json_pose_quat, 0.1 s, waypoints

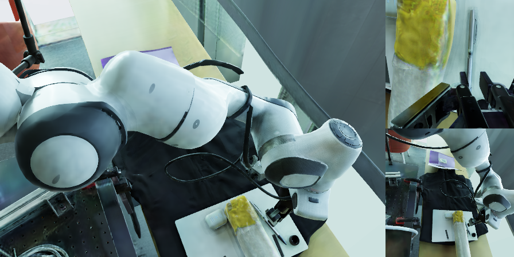R 695 -112 66, -21 -3 -98, 95 24 -21, 23. Camera 388 -301 862, 22 55 -81, 93 -37 0
{"arm": {"position": [0.695, -0.112, 0.066], "rotation": [0.073, -0.612, -0.784, 0.075], "gripper": 0.023}}

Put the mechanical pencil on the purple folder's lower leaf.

{"arm": {"position": [0.702, -0.110, 0.065], "rotation": [0.069, -0.619, -0.780, 0.055]}}
